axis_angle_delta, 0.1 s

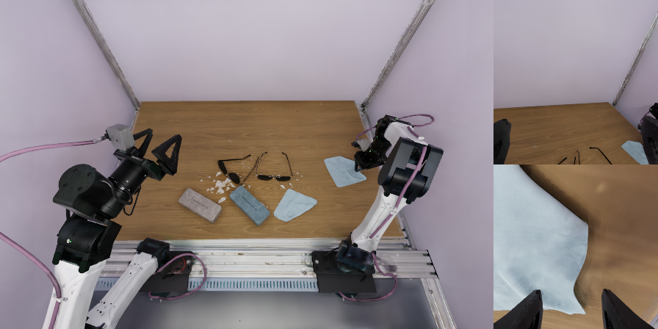R 361 -456 35, -3 1 -100, 25 -97 -2, 41. L 209 213 438, 90 -44 3, -43 -85 30, 91. Camera -113 15 852, 51 1 -86, 0 -100 0

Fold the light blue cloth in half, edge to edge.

right position: 0.2 0.0 -0.9; rotation: -0.07 -0.70 -0.71 1.4; gripper: 4.0
left position: 0.0 0.0 0.0
